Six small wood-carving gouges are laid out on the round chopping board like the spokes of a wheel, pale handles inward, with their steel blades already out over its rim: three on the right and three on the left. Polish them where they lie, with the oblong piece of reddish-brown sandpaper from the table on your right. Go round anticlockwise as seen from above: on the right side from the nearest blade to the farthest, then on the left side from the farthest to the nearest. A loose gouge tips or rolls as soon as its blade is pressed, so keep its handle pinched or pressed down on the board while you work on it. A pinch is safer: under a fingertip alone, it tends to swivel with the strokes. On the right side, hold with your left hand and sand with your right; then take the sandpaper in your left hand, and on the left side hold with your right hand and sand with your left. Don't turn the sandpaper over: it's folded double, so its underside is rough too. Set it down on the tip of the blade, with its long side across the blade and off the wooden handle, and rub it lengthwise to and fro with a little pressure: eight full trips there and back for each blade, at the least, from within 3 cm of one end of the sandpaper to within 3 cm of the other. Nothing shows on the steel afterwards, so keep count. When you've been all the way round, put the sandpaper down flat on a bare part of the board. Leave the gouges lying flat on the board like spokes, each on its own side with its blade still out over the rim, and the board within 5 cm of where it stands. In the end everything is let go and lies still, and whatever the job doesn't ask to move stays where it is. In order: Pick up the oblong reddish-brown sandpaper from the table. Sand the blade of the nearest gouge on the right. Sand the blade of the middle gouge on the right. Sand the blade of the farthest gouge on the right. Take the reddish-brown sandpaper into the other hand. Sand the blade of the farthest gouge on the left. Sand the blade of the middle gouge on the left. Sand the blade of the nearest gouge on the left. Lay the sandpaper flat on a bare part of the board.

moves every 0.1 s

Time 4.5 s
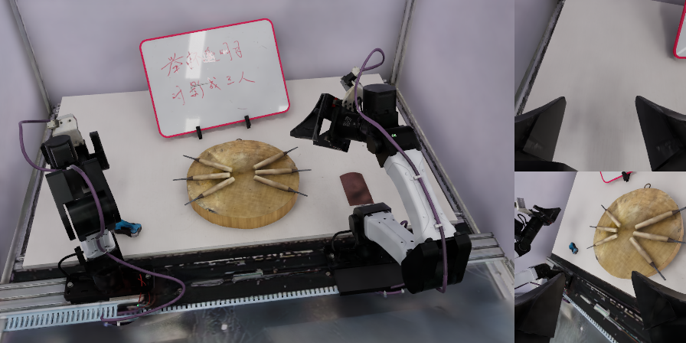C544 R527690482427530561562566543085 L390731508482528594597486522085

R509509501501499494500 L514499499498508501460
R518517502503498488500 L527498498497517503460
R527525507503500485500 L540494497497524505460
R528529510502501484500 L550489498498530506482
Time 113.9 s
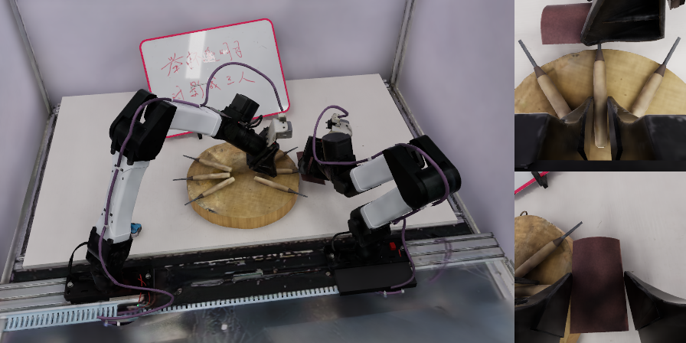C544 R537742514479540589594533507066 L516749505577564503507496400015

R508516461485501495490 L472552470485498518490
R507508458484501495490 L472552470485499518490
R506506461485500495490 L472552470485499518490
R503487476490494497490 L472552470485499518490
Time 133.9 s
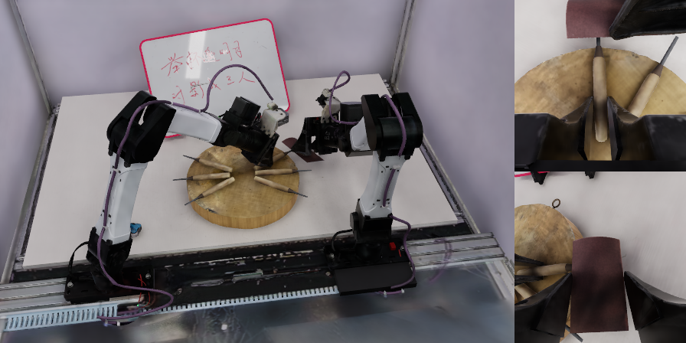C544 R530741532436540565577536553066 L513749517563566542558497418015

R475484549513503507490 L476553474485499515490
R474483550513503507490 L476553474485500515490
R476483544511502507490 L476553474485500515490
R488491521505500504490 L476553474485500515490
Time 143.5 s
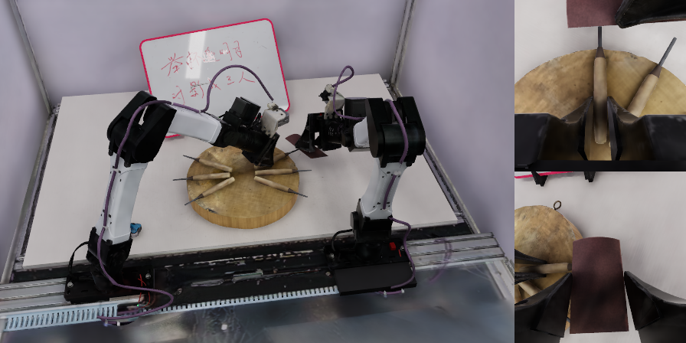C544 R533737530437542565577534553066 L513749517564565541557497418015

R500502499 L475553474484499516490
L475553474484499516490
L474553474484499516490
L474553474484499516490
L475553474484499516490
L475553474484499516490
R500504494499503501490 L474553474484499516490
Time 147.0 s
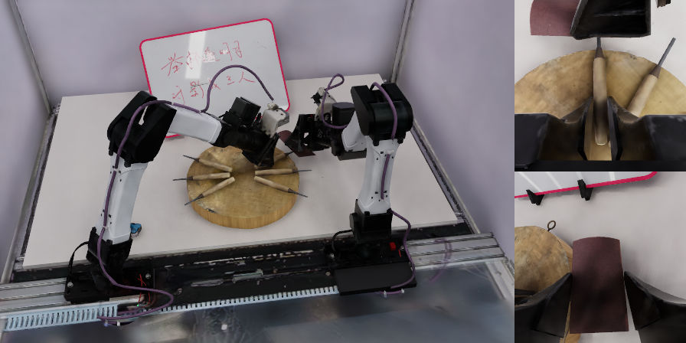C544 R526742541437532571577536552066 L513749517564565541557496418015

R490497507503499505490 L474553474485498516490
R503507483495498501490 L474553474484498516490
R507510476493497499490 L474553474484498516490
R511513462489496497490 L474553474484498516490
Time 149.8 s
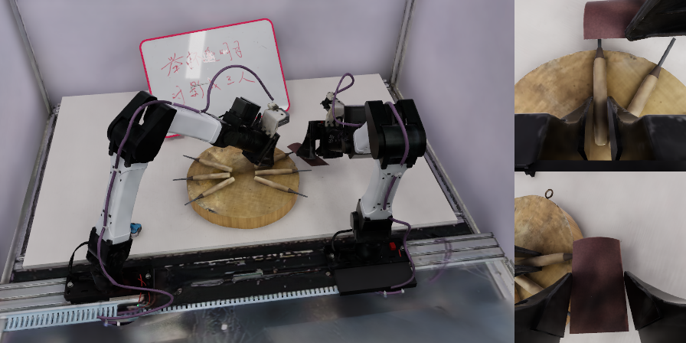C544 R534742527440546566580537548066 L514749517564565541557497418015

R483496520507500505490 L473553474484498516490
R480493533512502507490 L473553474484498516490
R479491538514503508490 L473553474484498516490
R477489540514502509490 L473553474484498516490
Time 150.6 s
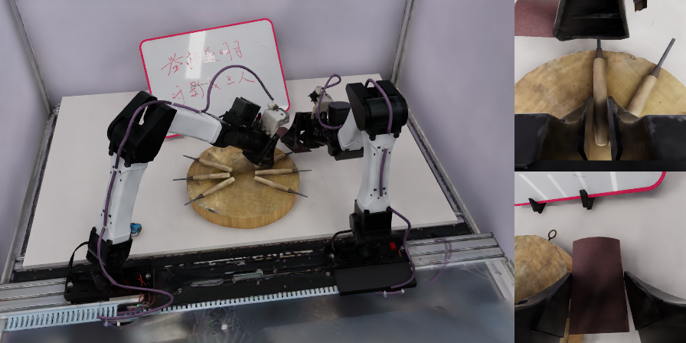C544 R524742543437530571577536553066 L514749517564565541557496418015

R506510476493497499490 L473553474485499516490
R511513463489496497490 L473553474484499516490
R515517453485495495490 L473553474484498516490
R518520445482495494490 L473553474484499516490
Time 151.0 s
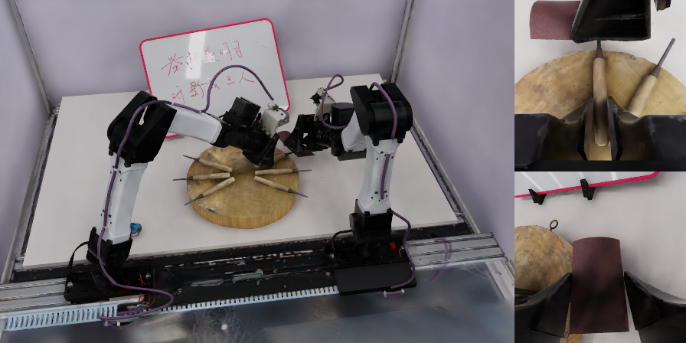C544 R527742538437535569577536552066 L514749517564565541557496418015

R522518442481496494490 L473553474484499516490
R525515442481497494490 L473553474484498516490
R521515449483498495490 L473553474484498516490
R507506475492499498490 L473553474484498516490
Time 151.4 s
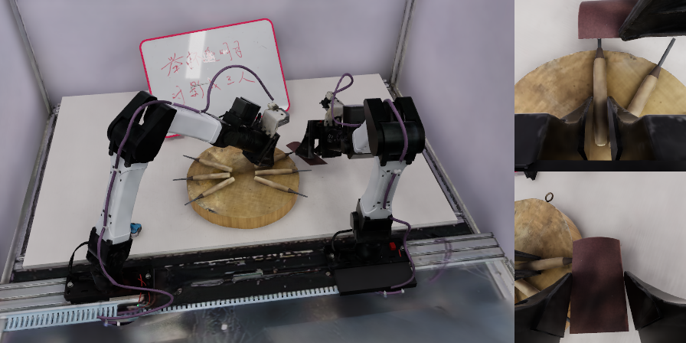C544 R534742528440545566580537548066 L514749517564565541557497418015

R492498500500499502490 L473553474484498516490
R484496520507500505490 L473553474484498516490
R480493533512501507490 L473553474484498516490
R480491538515502508490 L473553474484498516490
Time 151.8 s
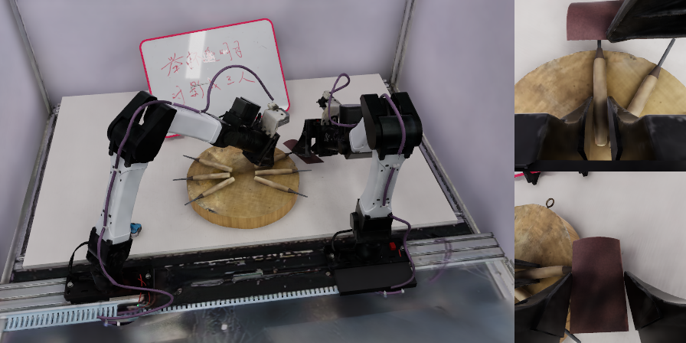C544 R531743532439541567579536550066 L514749517564565541557496418015

R477489539514502509490 L473553474484498516490
R474488540514502510490 L473553474484498516490
R478487531511501509490 L473553474484498516490
R490497507503499505490 L473553474484498516490
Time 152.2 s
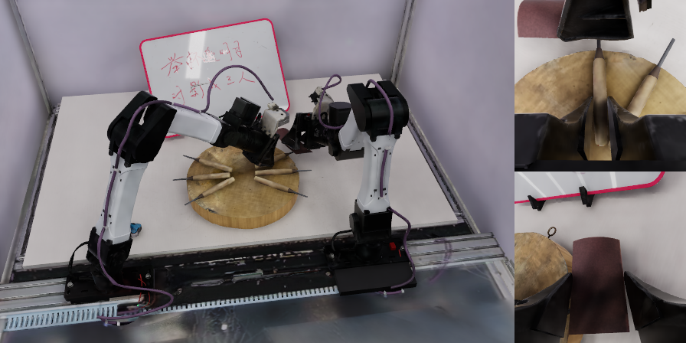C544 R524743543437530571577536553066 L514749517564565541557496418015

R503507483496498501490 L473553474484498516490
R506510477493497499490 L473553474484498516490
R511513463489496497490 L473553474484498516490
R515516452484495496490 L473553474484498516490
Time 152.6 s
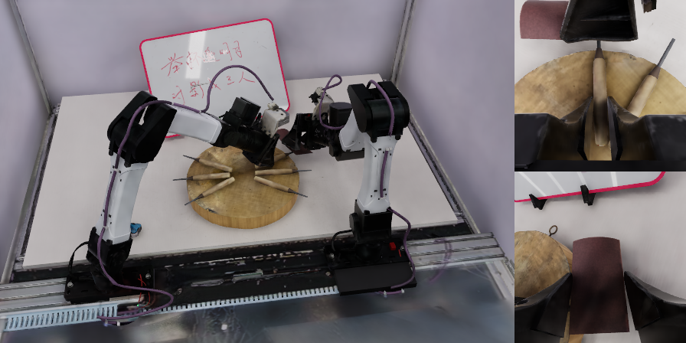C544 R525742540437532570577536553066 L514749517564565541557496418015

R518520445482495494490 L473553474484498516490
R522518443481496494490 L473553474484498516490
R524515443482497494490 L473553474484498516490
R521515449483498495490 L473553474484498516490
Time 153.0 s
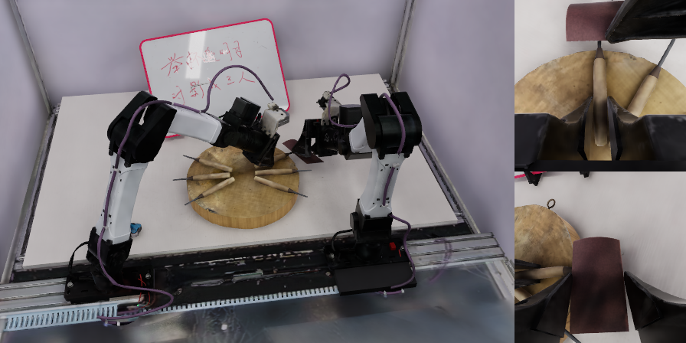C544 R532742530439543566579537549066 L514749517564565541557497418015

R513500466491499502490 L473553474484498516490
R505486482498500510490 L473553474484498516490
R500487493500500508490 L473553474484498516490
R497489499501499505490 L473553474484498516490
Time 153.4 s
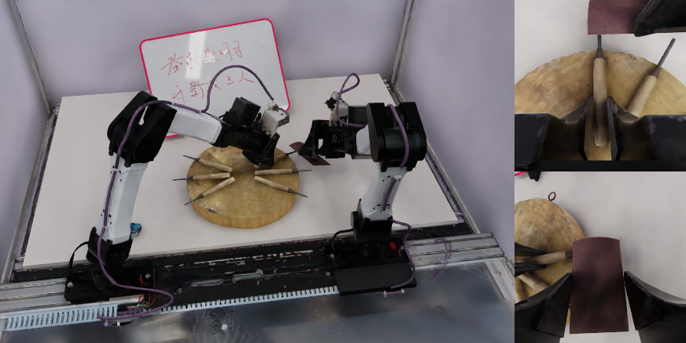C544 R536740526439544566579540546066 L514749517564565541557497418015

R495492502502498501490 L473553474484498516490
R495493505503498500490 L473553474484498516490
R496493506503499499490 L473553474484498516490
R496496506502498498490 L473553474484498516490
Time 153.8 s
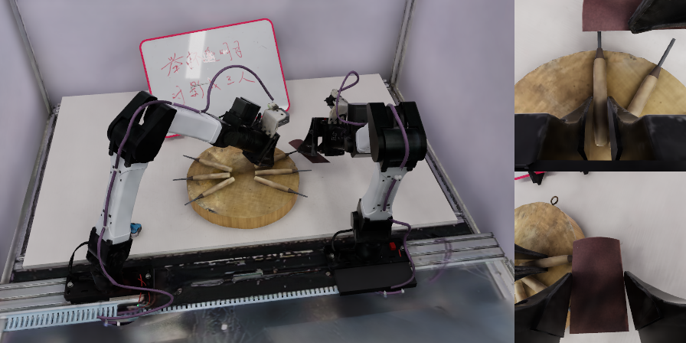C544 R535739527439543566579539547066 L514749517564565541557497418015

R496498507502499497490 L473553474484498516490
R497499507502499496490 L473553474484498516490
R498500505501499496490 L473553474484498516490
R499500503 L473553474484498516490
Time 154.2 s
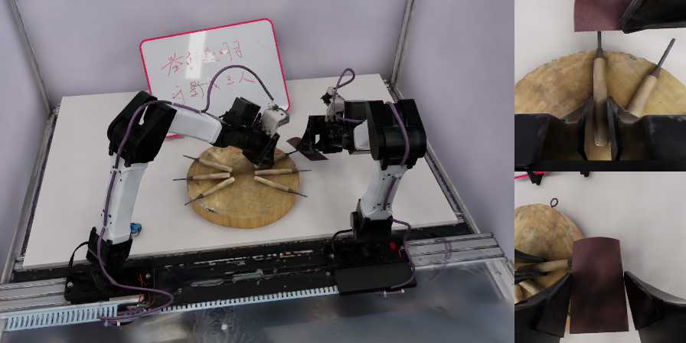C544 R534738529439544566579537549066 L514749517564565541557497418015

R500500502 L473553474484498516490
L473553474484498516490
L473553474484498516490
L473553474484498516490
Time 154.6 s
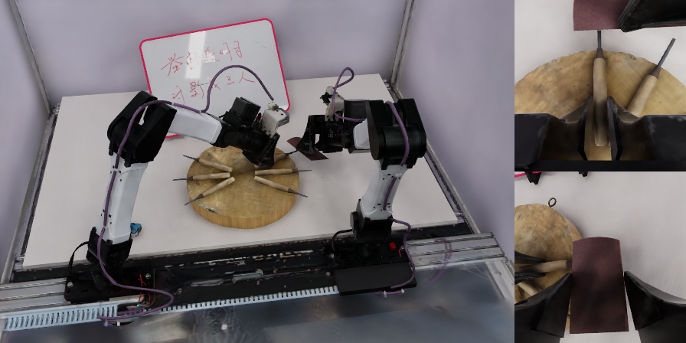C544 R534738529440545566580536549066 L514749517564565541557497418015

L473553474484498516490
L473553474484498516490
L473553474484498516490
L473553474484498516490
L473553474484498516514
L473552474484498516506
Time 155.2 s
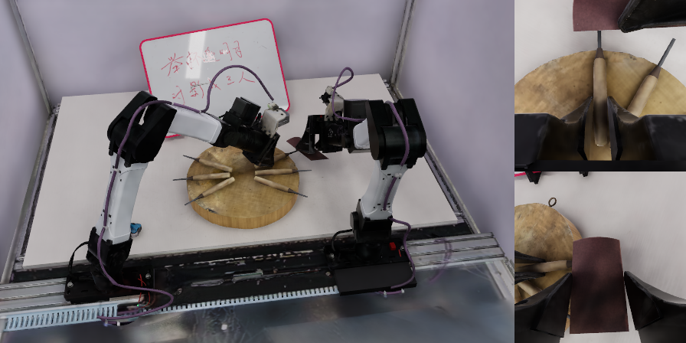C544 R534738529440545566580535549066 L513749518564565542557497418019

L473551474484498516508
L475550471484499516500
L483536479488500511506
L491522487493500506506
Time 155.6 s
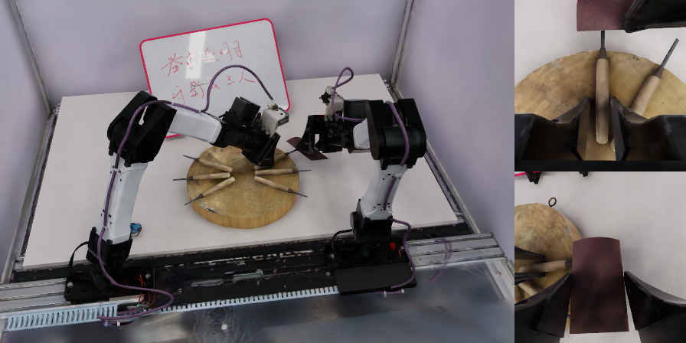C544 R534738529440545566580535549066 L513749518563565542558497418025

L500507494497501502500
L509492500501502497500
L508482500503502496500
L509471501504502495500
L509463501506502494500
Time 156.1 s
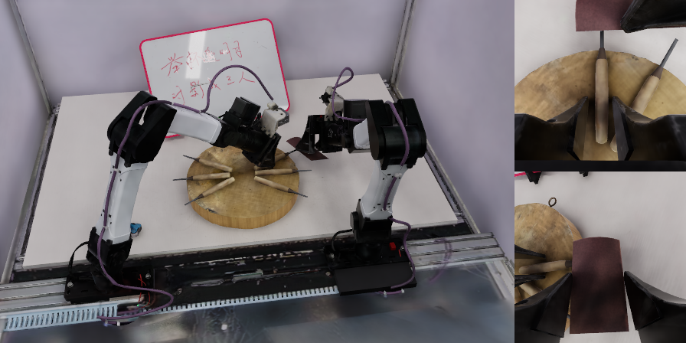C544 R534738529440545566580535549066 L513749518563565542557497418027

L508456503507502493500
L508456503507502493500
L508457504507501493500
L507462505507501493500
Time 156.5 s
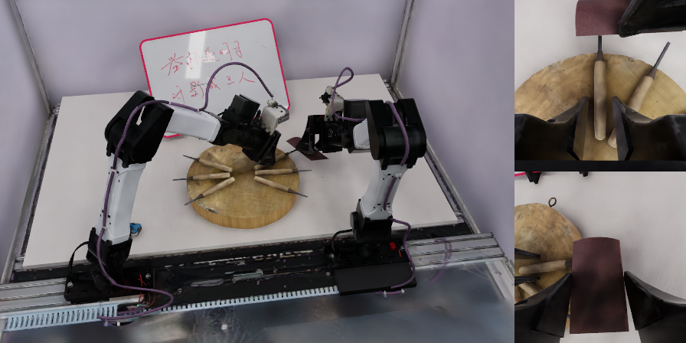C544 R534738529440545566580535549066 L514746517565564542557497418027

L507467505506501494500
L507468505506501494500
L507468505506501494500
L507470505505501494500
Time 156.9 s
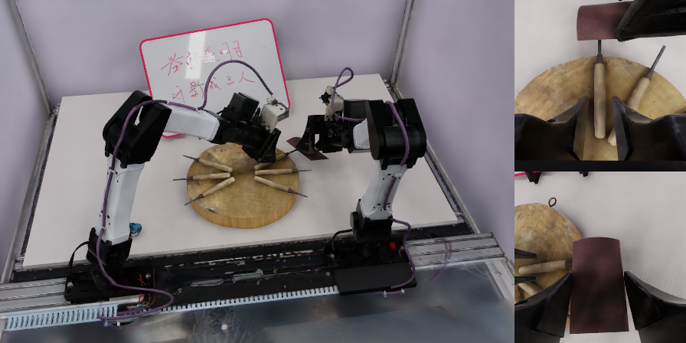C544 R534738529440545566580535549066 L514743517566562543556497417027

L506476504504501495500
L505485504503500497500
L504494504
L503498503
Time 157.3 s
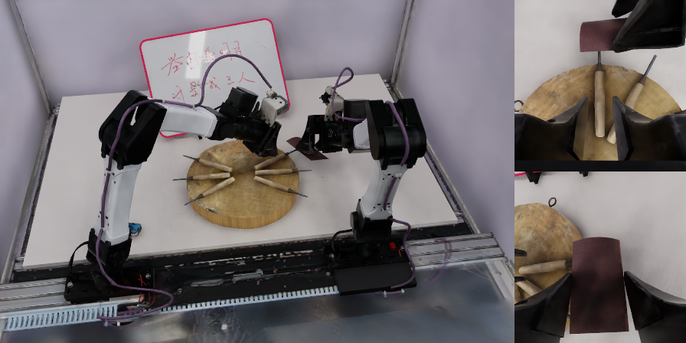C544 R534738529440545566580535549066 L515738518568559544556498417027

L502499503
L501500503
L500501503
L500502502
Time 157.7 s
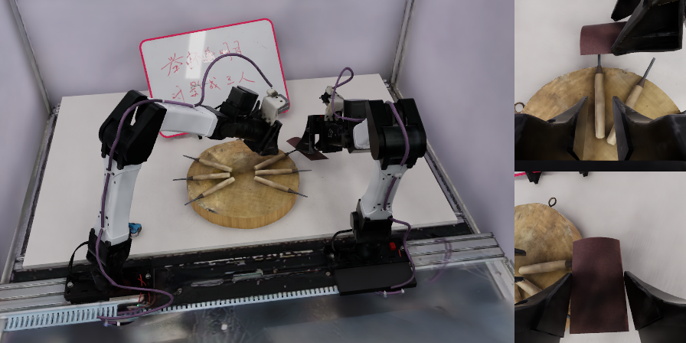C544 R534738529440545566580535549066 L516737518569558544555498417027

L500503502
L499503501
L499504501
L499504501
L499504501
L499504501
L499504501
L499504500
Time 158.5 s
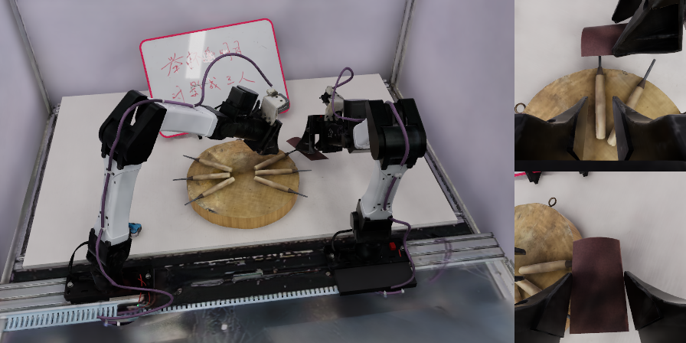C544 R534738529440545566580535549066 L516737519569557545556498417028

L499503500
L499504500
R500495499500501501490 L485506497497500502500
R500491499499502502490 L470508495495501504500
R500489499499502502490 L464510494495501505500
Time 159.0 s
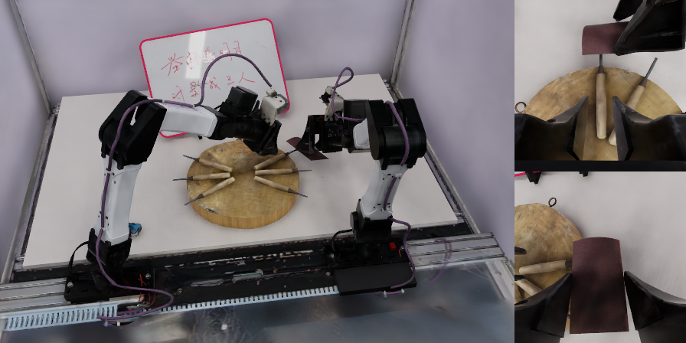C544 R534738529440545566580536549066 L514738519568559545556499417028

R498486499 L454506495495499504520
R497484500500503501490 L450495498497496502520
R497488499 L462489497499497500514
R496489499 L461489495498491500520
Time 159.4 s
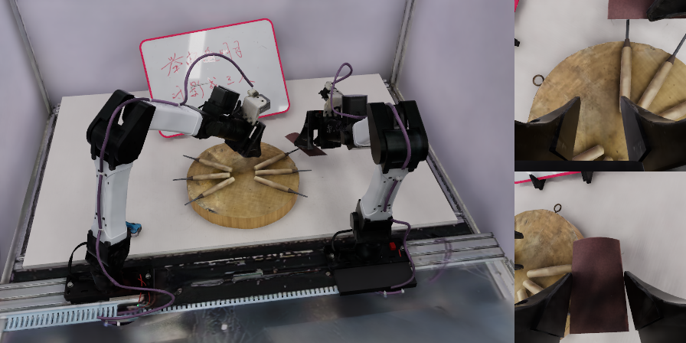C544 R533735530440544567580536548066 L501739521563561548562499421050

R496490498 L459494492497486501519
R497491498 L463500491496487502514
R499487502501505500490 L458500492495483502519
R502485507502508499490 L453499495495481502518
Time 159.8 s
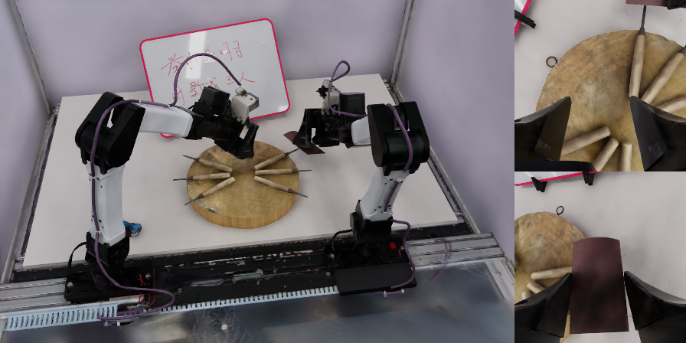C544 R531733530441544568581535547066 L493738520557562554570499428078

R492483511505515496490 L444501493494477502513
R483483514507521494490 L441501492494476503500
R472485512508523493490 L441501491495476503500
R472484513509524493490 L442503491495476503500
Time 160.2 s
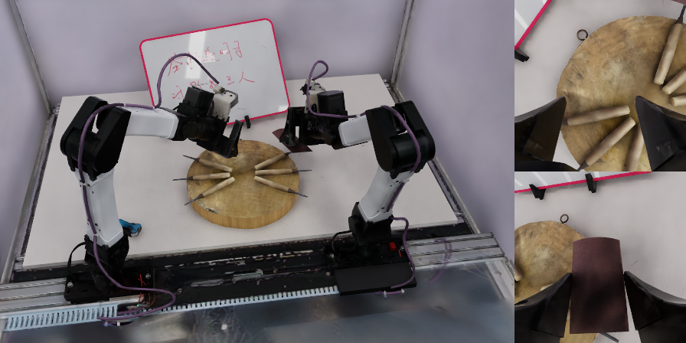C544 R521731530450546574587527541066 L480737521544564563583498444084

R475485515510526492490 L442505490494475503500
R476490515509526492490 L441505490494475503500
R477498512507526490490 L442505489494475503500
R479502510506526490490 L441505488494475503500
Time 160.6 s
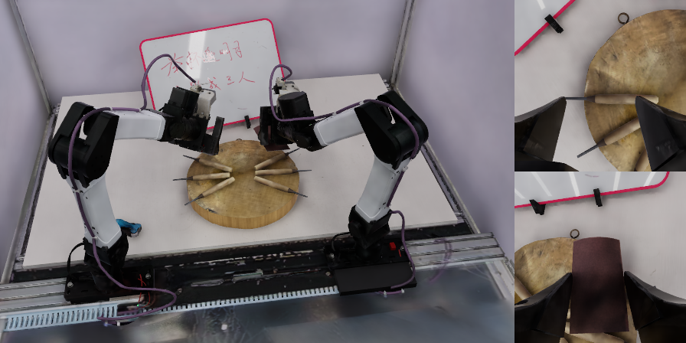C544 R507730532466544583594515530066 L465736521528566570593498463084

R478502510507525490490 L442505488494475503500
R478503509508525490490 L442506487494475503500
R479504509507522492490 L453500491496480501500
R482504508507518495490 L464495493498485500500
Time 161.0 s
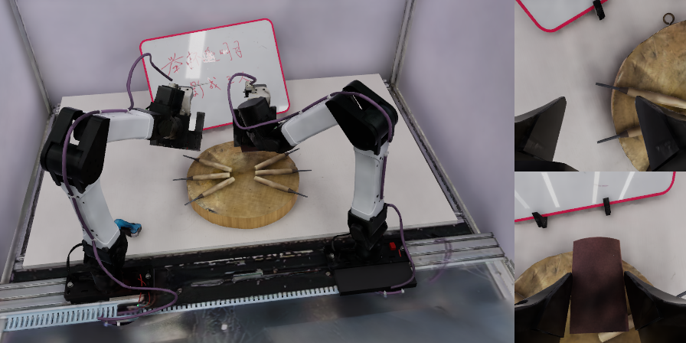C544 R493731534482541590598506518066 L452735522513567573599499483084

R488502507506515497490 L475491496500490499500
R496500506505512499490 L482492495500493499500
R499503505503509499490 L487495494499495500500
R502508503502506498490 L489497494499496500500
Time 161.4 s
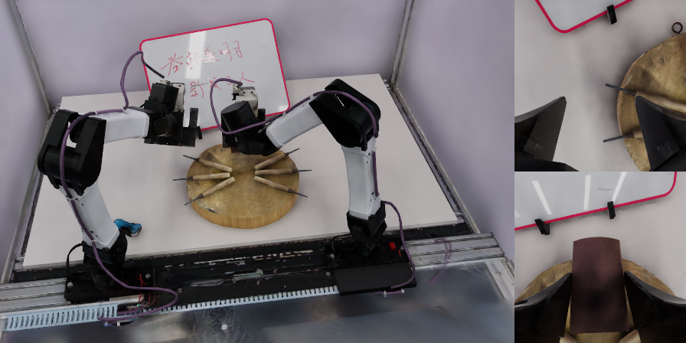C544 R489733535489538592599503511066 L449733523510566575599498488084

R502511502501504498490 L490498493499496500500
R502511500500503498490 L491498494499497500500
R501508500501503498490 L491498494499497500500
R500506500501502498490 L491498494499497500500
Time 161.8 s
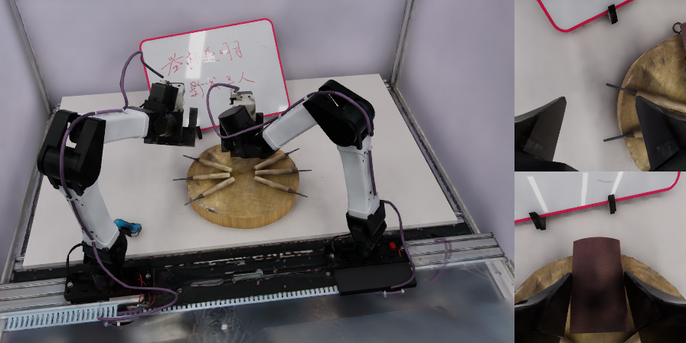C544 R488737535489539591599501511066 L449733523510565575599498489084

R500506501 L492499494499497500500
R500507501501502498490 L494501495
R502504502 L497505495
R502501502 L498507496
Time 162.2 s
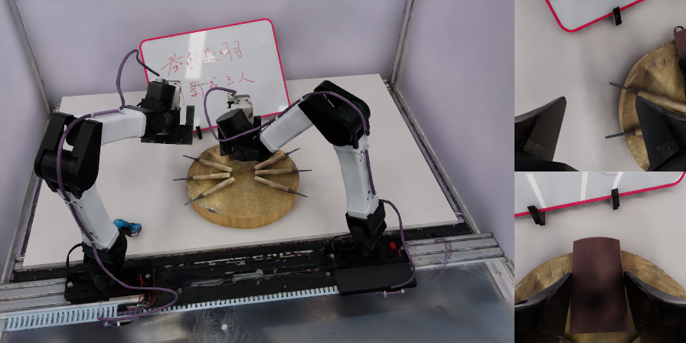C544 R487740534489540591599499512066 L447731522508565575600497491084

R503499502 L499507497
R503498502502503500490 L499504498
R504498502 L500502500
R504499502
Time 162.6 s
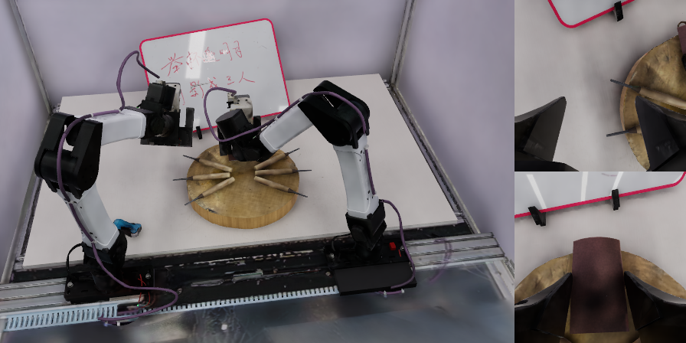C544 R487739534490540591599500512066 L447732521508566575600498491084

R504499502
R503499501
R502500500
hold
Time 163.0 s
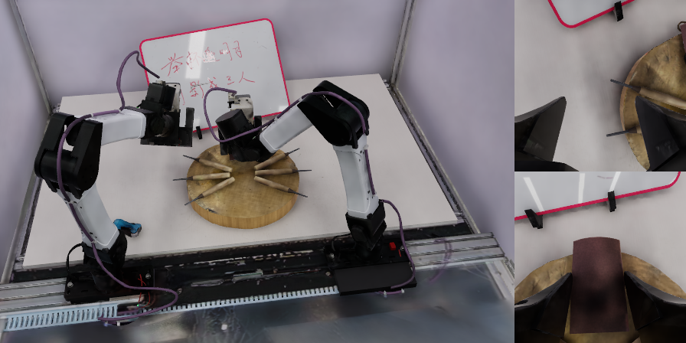C544 R487739535492539592600499510066 L447732521508566575600498491084

hold
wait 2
R500504500
R500508500
R500510500
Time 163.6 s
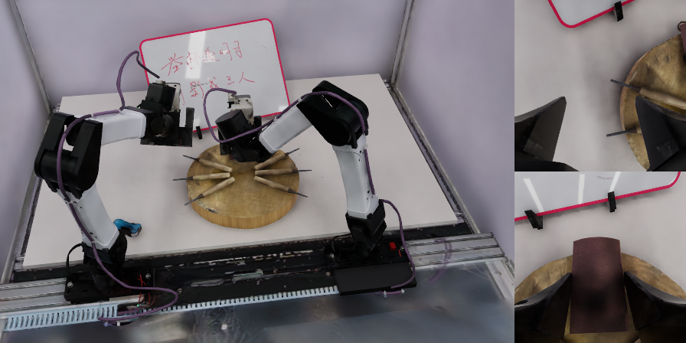C544 R487740535492538592600499509066 L447732521508566575600498491084

R501512499
R502513499
R502511498
R503511497499499499506
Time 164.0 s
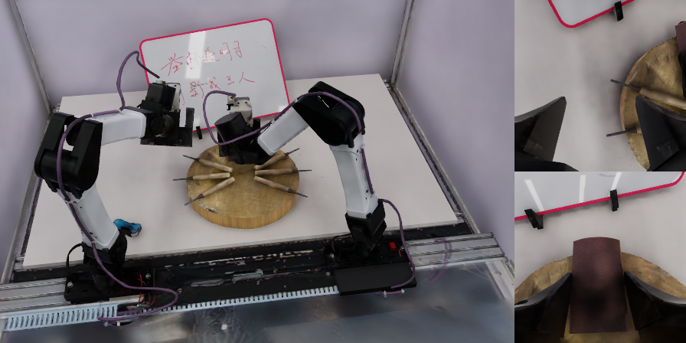C544 R486741536491538592600500509066 L447732521508566575600498491084

R505511497
R505511496
R506511496
R506512495498499497500
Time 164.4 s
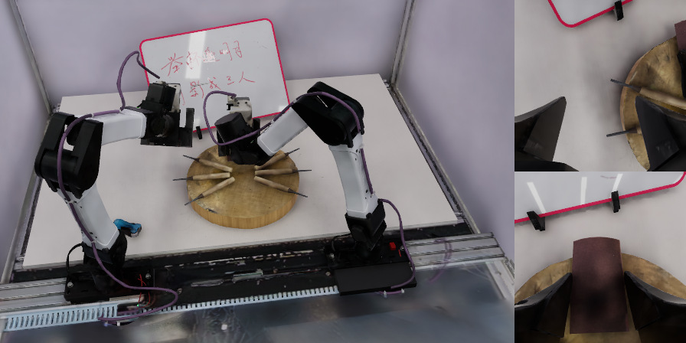C544 R486741536491537593600501509066 L447733521508566574600498491084

R507512495497499497500
R507511495497499497500
R507512495497499497500
R506510496498499498500
